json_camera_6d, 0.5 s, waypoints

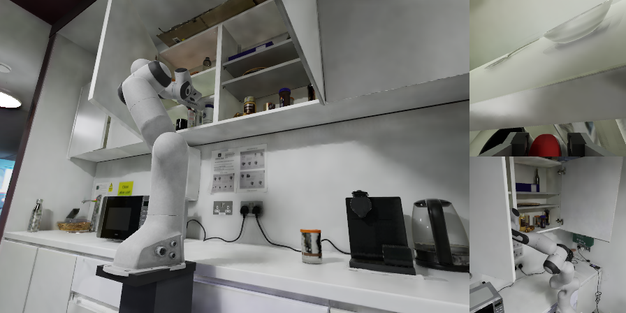R -274 -301 1474, 8 62 78, 86 35 -37, 31. Camera 158, 3 -97 25
{"arm": {"position": [-0.274, -0.301, 1.474], "rotation": [0.500, -0.701, 0.509, 0.862, 0.348, -0.368], "gripper": 0.031}}

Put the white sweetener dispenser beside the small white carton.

{"arm": {"position": [-0.272, -0.287, 1.465], "rotation": [0.506, -0.703, 0.500, 0.854, 0.329, -0.403], "gripper": 0.029}}
